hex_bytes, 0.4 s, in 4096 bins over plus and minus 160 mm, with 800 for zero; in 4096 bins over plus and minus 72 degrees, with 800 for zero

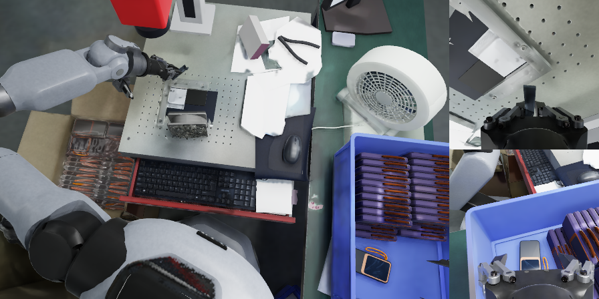R 482 747 -100, -53 82 21, 37 0 93, 86. L -160 880 553, 48 79 39, -66 3 75, 17. Camera 937, 0 96 29, 100 0 0

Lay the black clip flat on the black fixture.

80080080080080080007A81A5308049FC81CA91FFF
